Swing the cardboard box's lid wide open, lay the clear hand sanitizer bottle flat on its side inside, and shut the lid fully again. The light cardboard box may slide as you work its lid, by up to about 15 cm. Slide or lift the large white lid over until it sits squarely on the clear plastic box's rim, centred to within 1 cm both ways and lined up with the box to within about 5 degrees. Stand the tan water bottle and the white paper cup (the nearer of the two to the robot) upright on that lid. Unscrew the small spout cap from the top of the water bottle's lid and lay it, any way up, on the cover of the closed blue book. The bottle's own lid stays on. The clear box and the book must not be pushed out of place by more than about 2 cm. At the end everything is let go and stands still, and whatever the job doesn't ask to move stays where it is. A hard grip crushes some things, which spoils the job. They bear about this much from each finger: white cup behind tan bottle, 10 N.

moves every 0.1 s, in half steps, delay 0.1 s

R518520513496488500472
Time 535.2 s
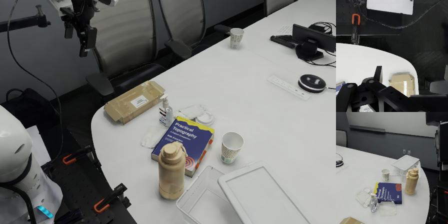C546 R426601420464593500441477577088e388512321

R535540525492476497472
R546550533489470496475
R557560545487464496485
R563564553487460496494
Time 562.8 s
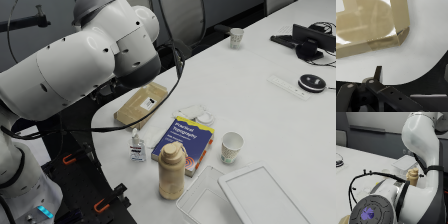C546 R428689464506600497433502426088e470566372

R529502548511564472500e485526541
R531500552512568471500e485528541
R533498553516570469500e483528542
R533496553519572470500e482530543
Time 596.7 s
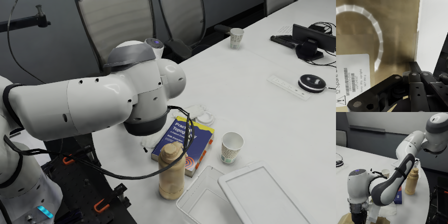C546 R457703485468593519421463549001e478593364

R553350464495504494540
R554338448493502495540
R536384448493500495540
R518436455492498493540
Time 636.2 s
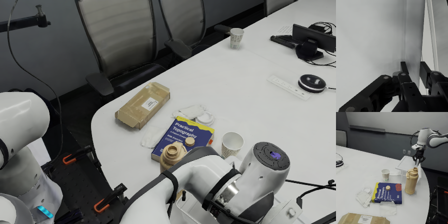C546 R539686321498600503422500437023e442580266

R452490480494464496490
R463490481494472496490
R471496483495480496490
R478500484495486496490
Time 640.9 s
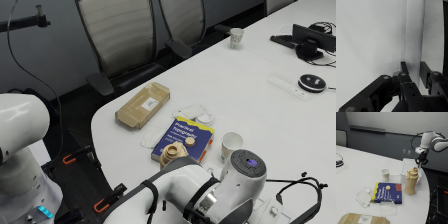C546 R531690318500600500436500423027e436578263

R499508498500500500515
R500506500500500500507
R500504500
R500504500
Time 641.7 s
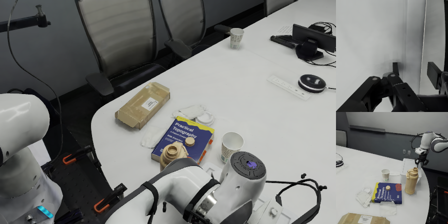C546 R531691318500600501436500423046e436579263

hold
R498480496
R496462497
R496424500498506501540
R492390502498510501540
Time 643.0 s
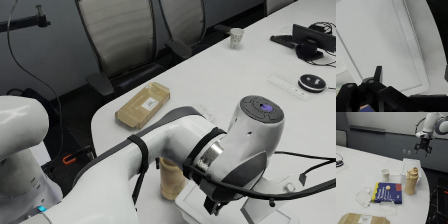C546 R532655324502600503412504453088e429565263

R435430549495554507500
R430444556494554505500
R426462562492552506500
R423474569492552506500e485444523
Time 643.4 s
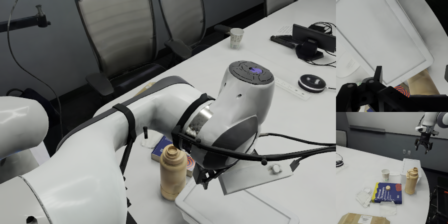C546 R527644333502600503402503478088e427558265

R434484551494540505500e489454522
R436490555494538505500
R436494559496540506500
R443496556496536505500
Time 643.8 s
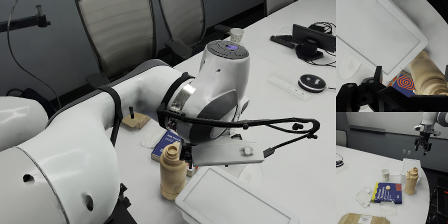C546 R519642343502600502400502499088e427555267

R443498565496538505500
R442500572495542503500
R451500558495536503500
R449502559495538503500e511452535
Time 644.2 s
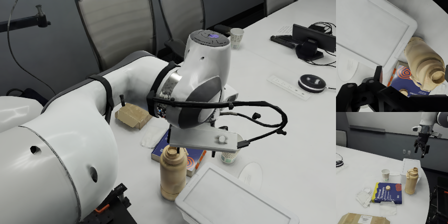C546 R512642353501600502402500518088e428553269

R450506557495540503500e511454535
R458506546495534503500
R461510542495528503500
R464510536495524503500
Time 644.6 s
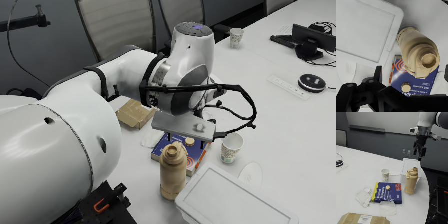C546 R507643362501600502406500534088e430551271

R467512532496520502500
R469514527496518502500
R473514523496516505500
R477514516496514505500
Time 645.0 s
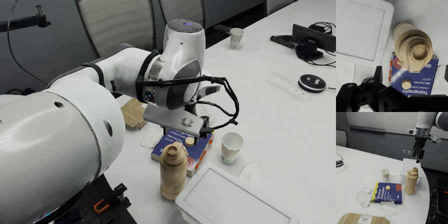C546 R504644367501600502409500542088e432549273

R479514515496512505500
R479512515496510502500
R479512515496510502500
R480512513496510502500
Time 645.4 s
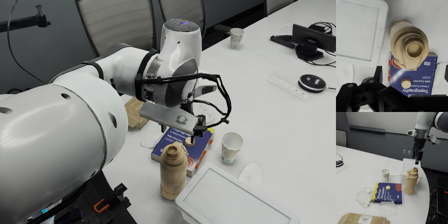C546 R502645370501600502411500546088e434548274

R483512506495508503500
R486510503495506503500
R488508499495504503500
R490506498496504502500
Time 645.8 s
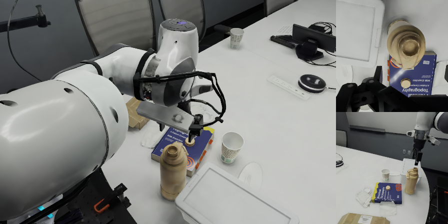C546 R501646371501600502412500548088e434547275

R490506498
R490506498
R490506498
R492504497
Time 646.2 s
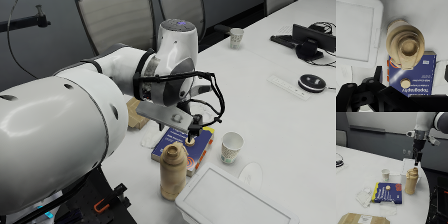C546 R500646372501600501413500549088e434546276

R496502497
hold
hold
hold
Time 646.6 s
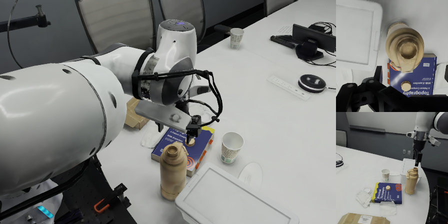C546 R500647371500600499413501550088e434543278

hold
hold
R499526503501498502500
R499552503501494502500
R499578503501492502500
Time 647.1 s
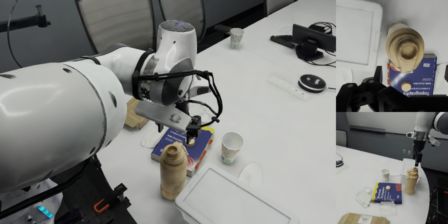C546 R499648371500600500413500550088e434543278

R503590501499490498500
R505594502498488496500
R505592502498488496500e549536504
R506574504498492496500e542534503
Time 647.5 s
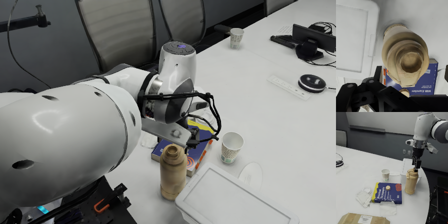C546 R499661371498600501412498547088e439546279

R509556504500494496500
R511536508
R512526510
R510520511
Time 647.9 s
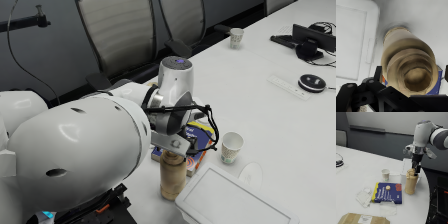C546 R498668370498600500411499545088e443548280

R511518512
R509514513501498497460
R509512513501498497460
R508510512501498497460
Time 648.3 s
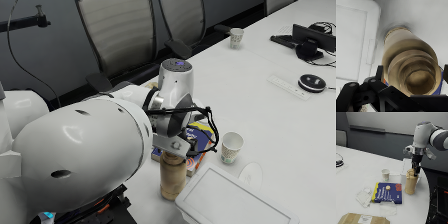C546 R499669370499600499411499545080e443548280

R508510512501498497460
R505510511501498497460
R505510509501498497460
R505510509501498497460
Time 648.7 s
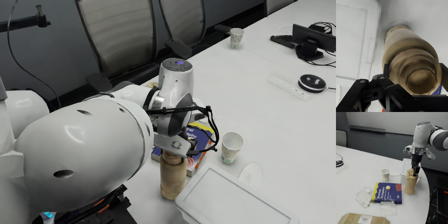C546 R499669370499600500411499545068e444549280

R504510507
R504510507
R504510507
R504510507
R498488510
R492464511
R487442514
R480422513
R480436506
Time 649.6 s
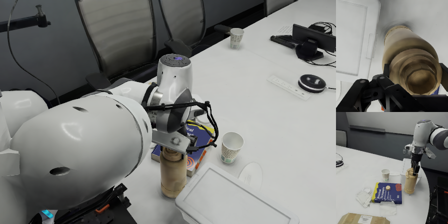C546 R499666372500600500411500545068e443548280

R483458497
R487478493
R489488492
R491488496
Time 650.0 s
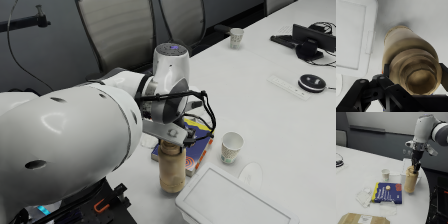C546 R497661373501600501411501545068e440547279

R494486496
R495486498
R496490497
R497496499
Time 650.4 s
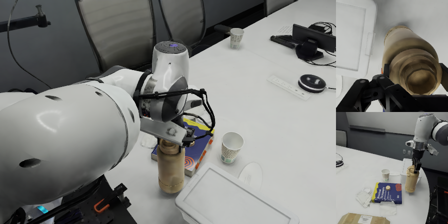C546 R497660372500600500411501545068e439546279

hold
hold
hold
hold
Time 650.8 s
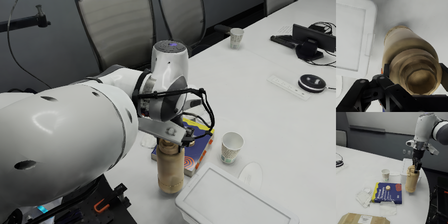C546 R496659372500600500411500545068e438546279

hold
hold
hold
hold
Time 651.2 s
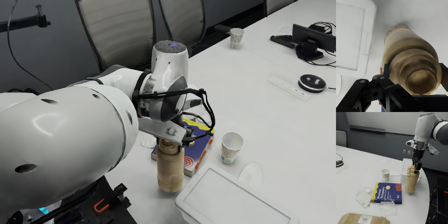C546 R496659372500600500411500545068e438547278

R502456499
R502410499
R507370496
R512352494
R531366477499506498490
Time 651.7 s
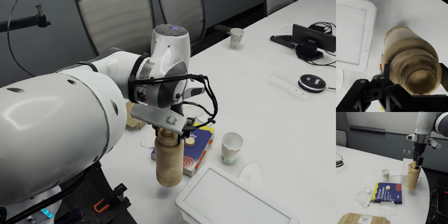C546 R496647373499600500410499545068e434545277

R548382467500512500490e474504484
R566420453500516500490e491512487
R577448448501516502490
R572470452503514501490
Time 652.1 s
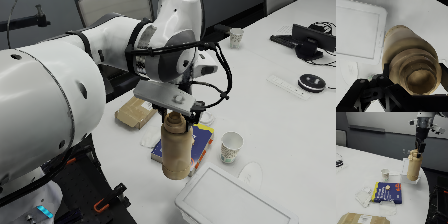C546 R502630367500600499413501549068e428544275

R574482451501516502490
R577490448501520502490
R574494451498520501490
R579496448498520501490
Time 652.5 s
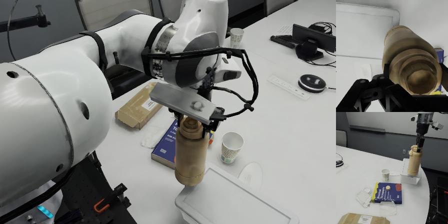C546 R512627359500600501417500556068e428546274

R584498448498518501490e532506511
R581498452496516500490e536506513
R586498452496516500490
R590500452495516498490
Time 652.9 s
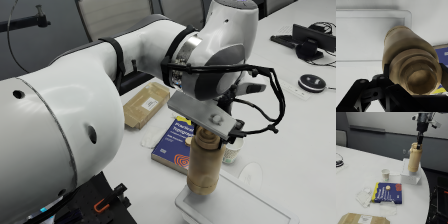C546 R521627351499600502423498564068e430547273

R586500454495516498490
R591502449493516499490
R594500443492518497490
R590500447492516497490
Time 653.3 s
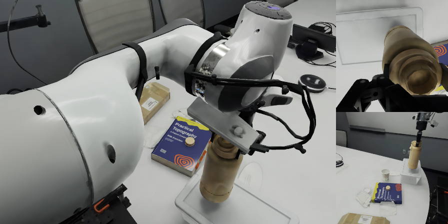C546 R531627344498600504429496570068e433548274

R593500444492518497490
R594502441490520498490
R590502443490520498490
R588508444489518496490e553516525
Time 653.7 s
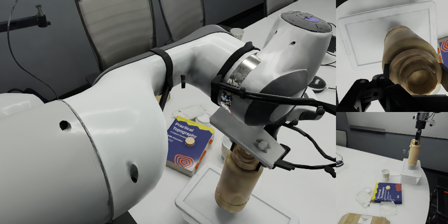C546 R541627336498600505436495576068e437550275

R584510448489514496490e552518523
R576512455490512498490
R567512464490510498490
R553510475490506498490
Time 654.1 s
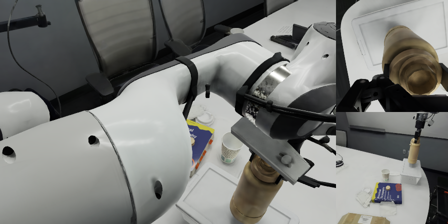C546 R551628329499600504441496581068e442552277

R542514481490504498490
R535518485490504498490
R532520484490504498490
R530522485492504497490
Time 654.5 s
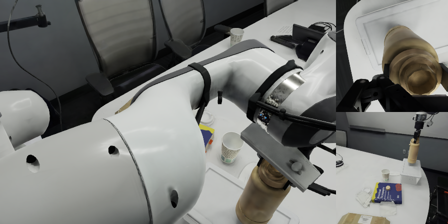C546 R554630327499600504443496582068e445554278

R531520486492504497490
R531520486492502497490
R532520488491502496490
R530516489491502496490
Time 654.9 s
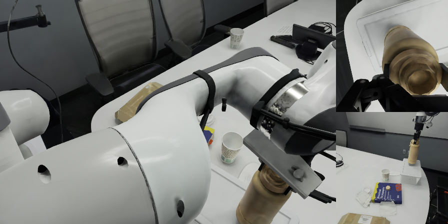C546 R555633326498600504444495583068e446555278

R529510492491502496490
R529506494491502496490
R527504495491502496490
R526502494490502494490
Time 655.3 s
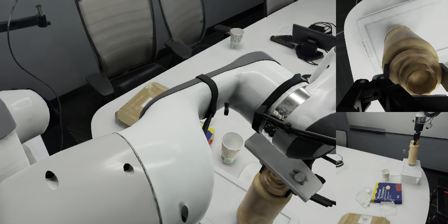C546 R556635325497600504444495583068e447556278

R524504494490502494490
R521502496491502496490
R514502497494502496490
R508498498
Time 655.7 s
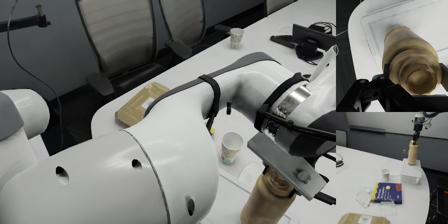C546 R558635325499600501444498582068e448556278

R503498496
R499496494
R497496495
R497498495
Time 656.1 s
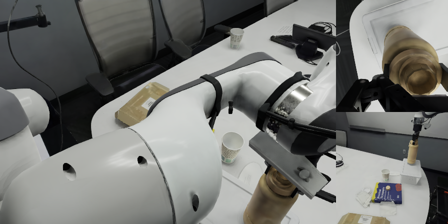C546 R559635325500600501444499583068e449556279

R495498496
R496498497
R496500500
R496502502
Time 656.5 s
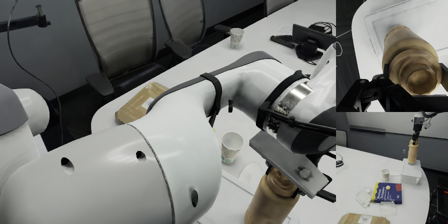C546 R560635324500600499445501583068e449556280

R495502503
R495502503
R495502503
R496500502
hold
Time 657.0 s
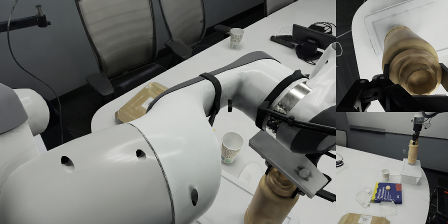C546 R559635324500600499444501583068e449556280

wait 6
R497508504
R494518505
R496524505
R496528502
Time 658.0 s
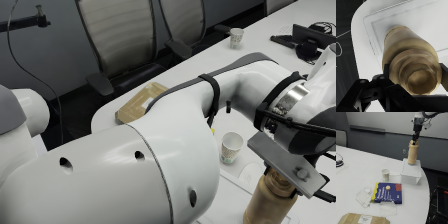C546 R559636325500600499444500583068e448556279

R500524500
R502522499
R504516500
R504514500
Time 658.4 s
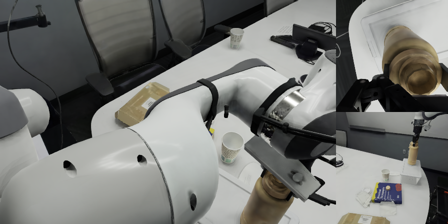C546 R558639325499600500445500583068e448556279

R506510499502500499520
R506510499502500499520
R506508499502500499520
R504508500500500500513
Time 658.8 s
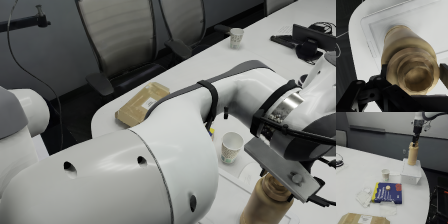C546 R558639325500600500445500583079e448556279

R503510501
R503510501
R503510501
R504510503
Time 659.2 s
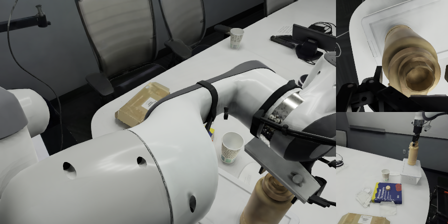C546 R558639324500600500445500583088e448556279

R502510504
R500508504
R500504504
R501502502
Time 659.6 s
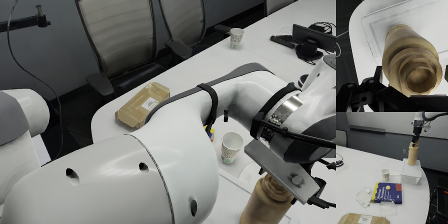C546 R558640325500600500445500583088e448557278

R500452500
R501402497
R497370520496492500500
R489356544492486502500
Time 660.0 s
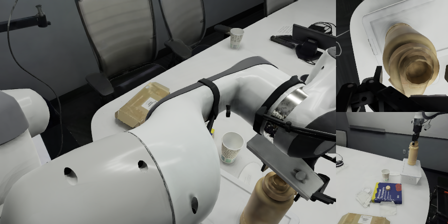C546 R559635325501600500445500583088e449556279

R478390567487478505500
R474426581483474506500
R475456587481474507500
R475474587479470508500
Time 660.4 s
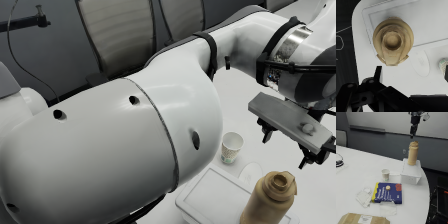C546 R558620336501600495439505579088e451551284

R475480582479466508500
R480484566479466506500
R484486562478466505500
R488486560476468506500
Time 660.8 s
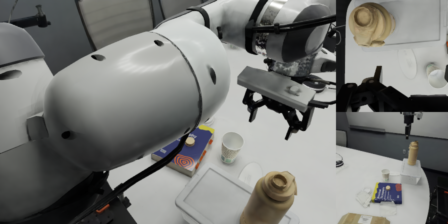C546 R555618352500599488428508569088e456548293

R488486564475466504500e528478569
R494486546479474502500e521482554
R495486547479474502500
R495488552479472504500
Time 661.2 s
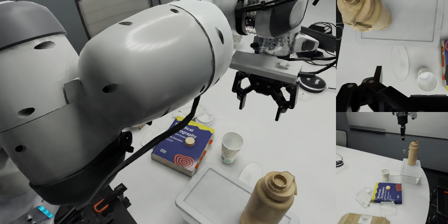C546 R553618364501598479419513558088e461547301

R493488562479468504500
R497486547481474503500
R496484549480474501500
R496482554479472502500
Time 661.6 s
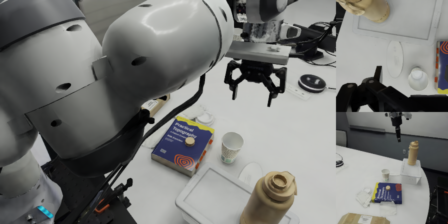C546 R551618376502596473413515547088e465548310

R496482563477468503500
R498484548481474503500
R498486553479474504500
R499486555479470504500
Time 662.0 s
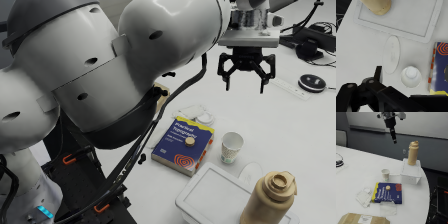C546 R549618387505594466408518535088e468548320

R499488564477468503500
R499488546481474503500
R498500548479472504500
R500512549478468505500
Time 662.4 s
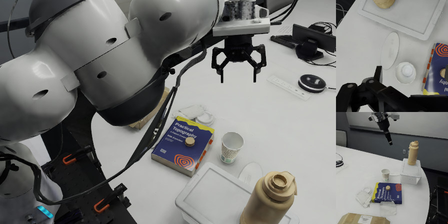C546 R547619398509591459405520522088e471549330

R501518547478468505500
R499536547478466505500
R500554545477464507500
R501560538479466508500
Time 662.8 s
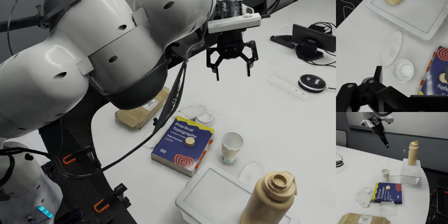C546 R546623407516586452403522506088e472550340

R502574526480466510500
R505582518480468510500
R506588512480466510500
R506568508487474509500
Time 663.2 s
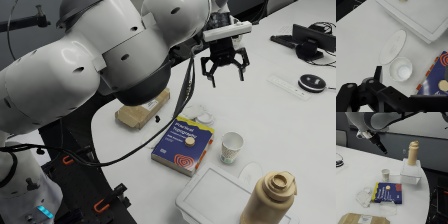C546 R546634412522581446403520490088e474555347

R505570509488472508500
R505574511488470506500
R506586512485466505500
R503572510488472506500
